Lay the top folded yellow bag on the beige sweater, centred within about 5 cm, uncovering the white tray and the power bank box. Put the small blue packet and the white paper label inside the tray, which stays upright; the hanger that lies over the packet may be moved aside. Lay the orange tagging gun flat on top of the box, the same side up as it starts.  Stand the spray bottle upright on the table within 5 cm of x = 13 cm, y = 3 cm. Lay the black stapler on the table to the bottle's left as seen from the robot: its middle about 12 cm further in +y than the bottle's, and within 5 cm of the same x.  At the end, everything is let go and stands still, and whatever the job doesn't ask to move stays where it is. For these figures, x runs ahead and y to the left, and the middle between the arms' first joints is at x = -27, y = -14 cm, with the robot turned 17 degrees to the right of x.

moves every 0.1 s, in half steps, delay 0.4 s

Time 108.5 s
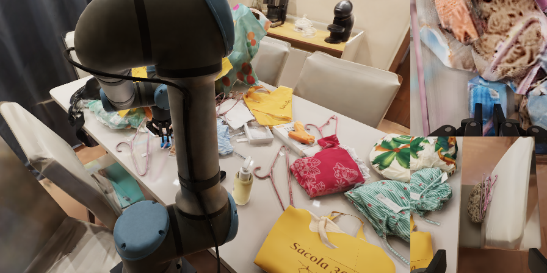C541 R647578274531588535572502431088 L456676445500600500599500515015

L491500497
L496492498
L497486499
L497482499500498500522
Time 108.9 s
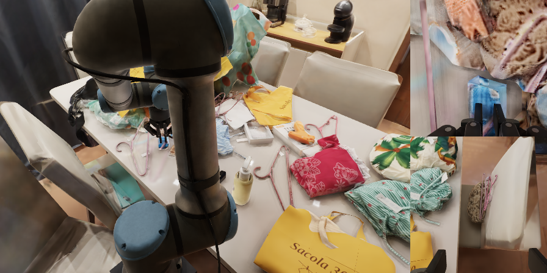C541 R647578274531588535572502431088 L454676444500600500599500515015

L497482502500498500522
L498484501500500500540
L498484501500500500527
L498488501501500502518
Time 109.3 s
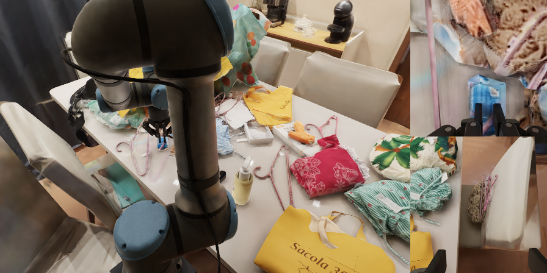C541 R647578274531588535572502431088 L454674443500600500599500515015

L498492501501500502510
L498496501
hold
hold
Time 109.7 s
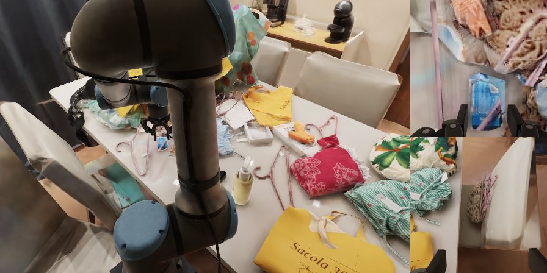C541 R647578274531588535572502431088 L454672443500600499599500516056

L500510500
L499522503
L499534503
L500534500
L501526497
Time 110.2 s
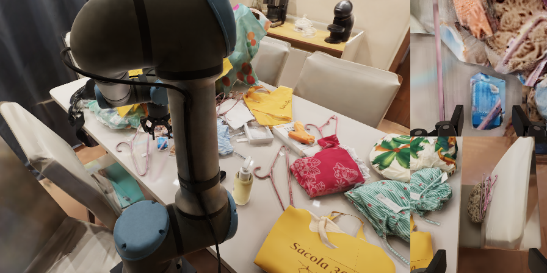C541 R647578274531588535572502431088 L454673444500600500599500516055

L499516498
L500508500
L500508500
L500506500500500500460
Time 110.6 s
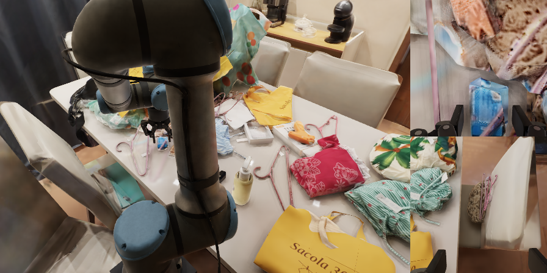C541 R647578274531588535572502431088 L454677444500600500599500516055

L500504500500500500460
L500502500500500500460
L501502497499500498461
L501502497499500498463
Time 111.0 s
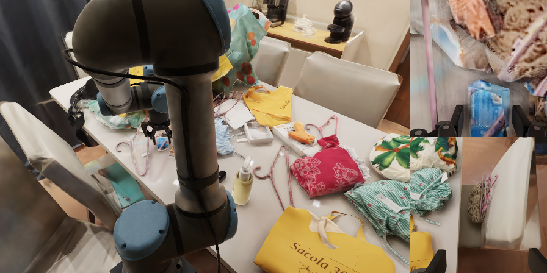C541 R647578274531588535572502431088 L454679444500600500599500515055

L501502497499500498463
L500502500500500500463
hold
hold
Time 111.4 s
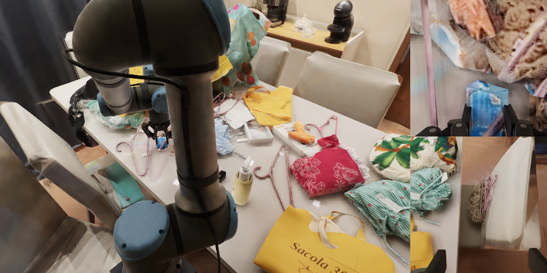C541 R647578274531588535572502431088 L454679444500600500599500515037

hold
hold
L500474500
L502448499
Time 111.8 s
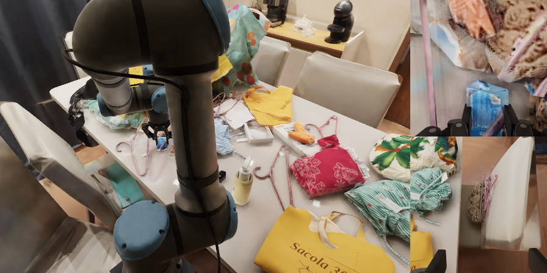C541 R647578274531588535572502431088 L454679444500600500599500515037

L528422505
L554418512
L576418516
L579420516
L582422514
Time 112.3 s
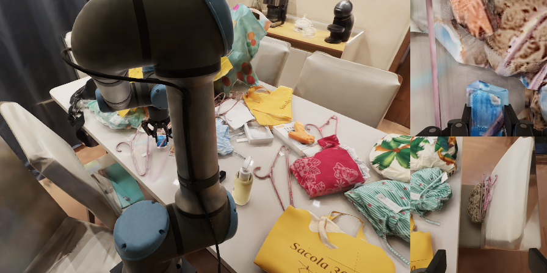C541 R647578274531588535572502431088 L455672443500600499599500515037

L582422514
L582422514
L582422514
L553450510
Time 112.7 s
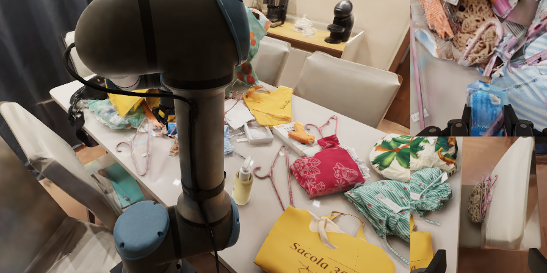C541 R647578274531588535572502431088 L469658446500600499599500515037

L522478504
hold
hold
L526504514
